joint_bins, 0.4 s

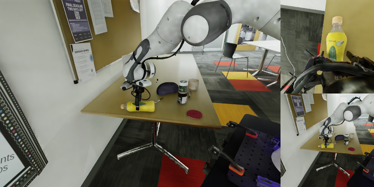R joints 10 62 -16 -76 29 133 120, 716 -5 25, -1 14 -99, 64 -76 -11, 90. Camera 140 496 514, 66 -60 -45, -70 -71 -6

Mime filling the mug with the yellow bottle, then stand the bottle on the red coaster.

128 128 128 129 128 128 128 142
